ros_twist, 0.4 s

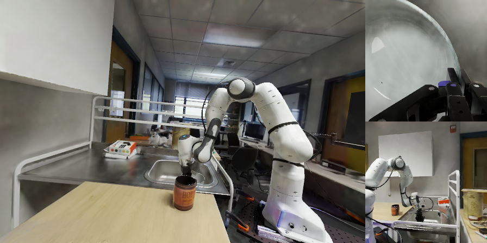R 501 -33 -78, 1 -28 -96, -4 96 -28, 7. Camera 90 731 383, 54 -84 -5, -83 -54 9

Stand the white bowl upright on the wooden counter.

twist: {linear: {x: -0.002, y: -0.001, z: 0.012}, angular: {x: -0.01, y: 0.00, z: 0.00}}
gripper: {position: 0.000}
